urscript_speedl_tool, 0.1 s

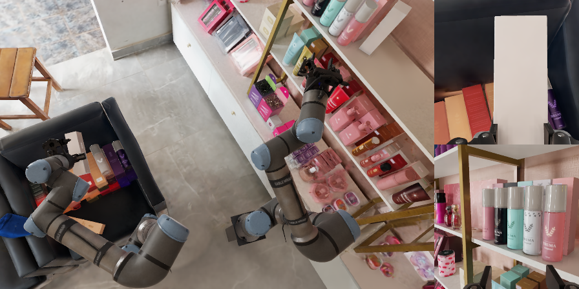R 453 691 635, 29 1 96, 96 -1 -29, 61. L -483 1185 406, 1 87 49, 95 -16 27, 46. Camera 1520, 11 92 39, 99 -12 0

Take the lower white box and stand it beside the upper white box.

speedl(in_tool([-0.124, -0.246, 0.002, 0.76, 0.05, 0.01]), a=5) # right
rq_move(81) # right
speedl(in_tool([0.125, 0.242, 0.016, -0.38, 0.48, 0.26]), a=5) # left
rq_move(238) # left
